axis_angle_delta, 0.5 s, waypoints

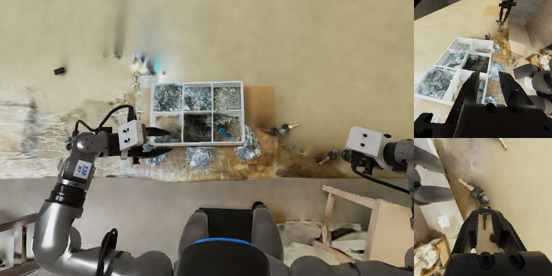R 254 -288 36, 13 40 -91, 94 -34 -1, 20. L 276 140 88, 15 -88 -46, -98 -17 1, 34. Camera 150 6 701, 21 6 -97, 1 -100 -6

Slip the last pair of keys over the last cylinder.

right position: 0.0 -0.1 -0.7; rotation: -0.82 -0.53 -0.22 0.3; gripper: 0.0
left rotation: -0.10 -0.91 -0.41 0.1; gripper: 3.4
